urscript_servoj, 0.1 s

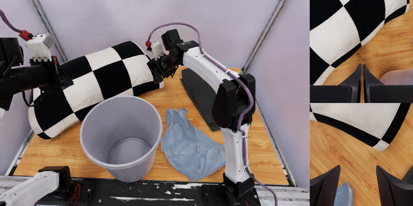R joints 28 123 117 -45 -13 -18, 464 -30 167, 43 49 -76, 76 -65 1, 56. L joints 3 55 72 -48 16 -1, 274 271 317, 83 -24 -50, -18 -97 17, 0. Camera -124 -25 712, 62 1 -78, 3 -100 1
servoj([0.4859, 2.1468, 2.0459, -0.7935, -0.2236, -0.3094]) # right
rq_move(91) # right
servoj([0.0583, 0.9666, 1.2634, -0.8446, 0.2836, -0.0182]) # left
rq_move(255) # left

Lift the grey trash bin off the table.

servoj([0.4853, 1.9955, 1.9464, -0.8462, -0.2419, -0.2732]) # right
rq_move(90) # right
servoj([0.1832, 1.0850, 1.3480, -0.8388, 0.3730, 0.0651]) # left
